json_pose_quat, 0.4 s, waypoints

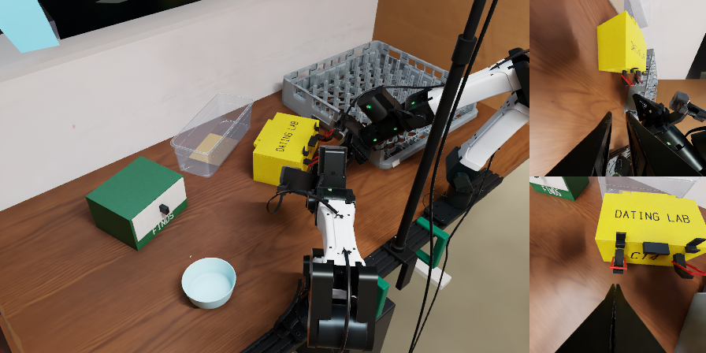R 266 -57 121, 59 40 -70, 58 -82 1, 0. L 196 83 157, 67 -52 -52, 28 -47 84, 17. Camera -356 698 881, 58 -48 -66, -63 -77 0
{"right": {"position": [0.266, -0.057, 0.121], "rotation": [0.111, -0.878, -0.281, -0.372], "gripper": 0.000}, "left": {"position": [0.196, 0.083, 0.157], "rotation": [0.415, 0.818, 0.303, 0.257], "gripper": 0.017}}

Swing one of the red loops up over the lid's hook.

{"right": {"position": [0.270, -0.054, 0.112], "rotation": [0.102, -0.889, -0.247, -0.371]}, "left": {"position": [0.196, 0.084, 0.157], "rotation": [0.416, 0.818, 0.304, 0.257], "gripper": 0.018}}
